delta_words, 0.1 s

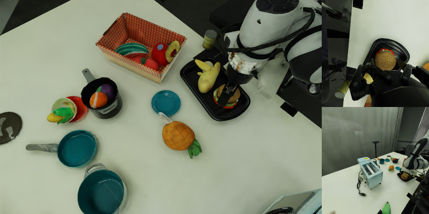R 215 608 354, 0 100 0, -55 0 -84, 88. Camera 650, 0 89 45, 100 0 0

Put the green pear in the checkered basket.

R right 1 up 17 away 1 tipaway 0
